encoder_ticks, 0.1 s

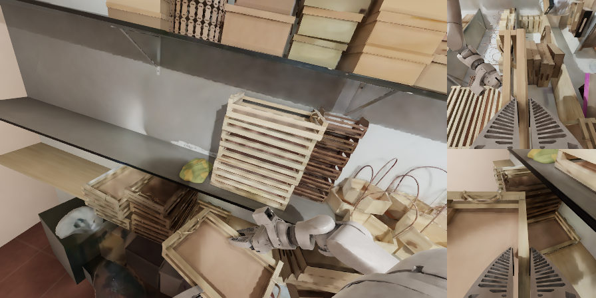R joints -105 -43 36 -129 33 -39 28, 391 -354 314, 61 31 -73, 46 -89 0, 32. L joints 43 36 62 -81 84 -27 41, 279 -169 295, 12 -99 1, 1 -1 -100, 20. Base. Head -29 31. Camera 61 -2 925, 74 -48 -46, -44 -87 20
850,1560,2462,576,2424,1607,2369,32,2533,2458,2754,1126,3000,1740,2517,20,0,0,2048,1719,2400

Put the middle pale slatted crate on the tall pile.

847,1561,2464,578,2423,1609,2374,48,2533,2457,2754,1126,3000,1740,2518,0,0,0,2048,1719,2399
